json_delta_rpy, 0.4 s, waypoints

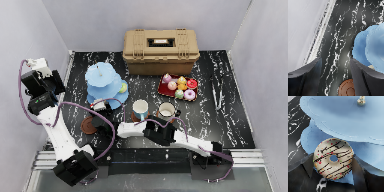R 290 287 63, 96 26 -5, 26 -96 3, 61. L 277 443 286, 84 27 -48, 31 -95 1, 49. Camera -184 20 947, 51 2 -86, -1 -100 -3

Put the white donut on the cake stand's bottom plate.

{"right": {"position": {"x": -1.9, "y": -1.1, "z": -1.6}, "rotation": {"roll": 0.3, "pitch": 0.2, "yaw": 0.0}, "grip": 0.60}, "left": {"position": {"x": 0.3, "y": -0.1, "z": -0.2}, "rotation": {"roll": 0.0, "pitch": -0.1, "yaw": 0.0}, "grip": 0.55}}
